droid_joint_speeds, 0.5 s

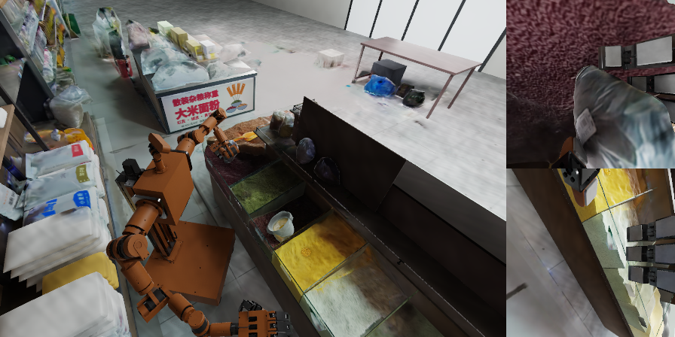R joints 120 -70 -67 -74 -89 -37 109, 684 -486 244, 9 28 -96, -79 61 10, 81, tips -132 -43 139, -182 -132 129, -161 -164 127, -137 -191 114. L joints -117 -9 -17 110 -45 -120 -12, 157 792 116, 66 5 -75, -75 5 -66, 54, tips -127 38 144, -180 148 121, -147 168 118, -67 136 105. Torso joints 512. Base. Head 50 38. Camera 667 -812 1517, -13 71 -69, 98 18 0

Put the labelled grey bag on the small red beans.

[0.00, 0.00, 0.00, 0.00, 0.00, 0.00, 0.00, 0.29, 0.000, 0.000, 0.000, 0.000, 0.000, 0.000, 0.000, 0.000, 0.000, 0.000, 0.000, 0.000, 0.01, -0.04, 0.01, -0.06, 0.02, 0.03, -0.01, 0.61, 0.000, 0.000, 0.000, 0.000, 0.000, 0.000, 0.002, -0.002, 0.001, 0.000, 0.000, 0.000, 0.000, 0.000, 0.000, 0.000, 0.00, 0.00]
